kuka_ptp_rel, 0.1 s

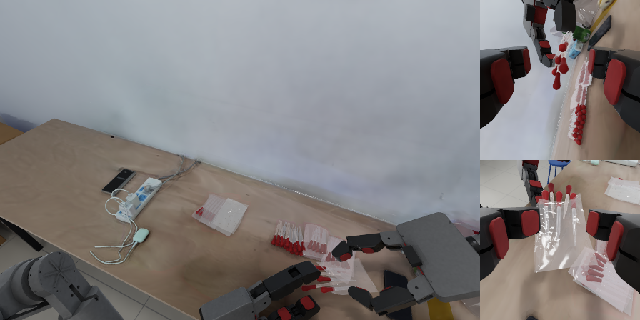R joints 118 -44 66 64 -74 90 -99, 391 -283 150, -1 83 -56, 100 2 1, 55. L joints 34 91 67 -80 70 76 -81, 367 -184 152, 40 -92 -3, -29 -9 -95, 106. Torso joints 592. Base. Camera 133 0 805, 75 0 -66, 0 -100 -1

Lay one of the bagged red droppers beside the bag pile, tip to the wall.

R: GRIP(44.3)
L: PTP_REL {A1 0.08, A2 0.00, A3 -0.12, A4 -0.60, A5 -0.44, A6 -0.02, A7 0.76}
L: GRIP(62.0)
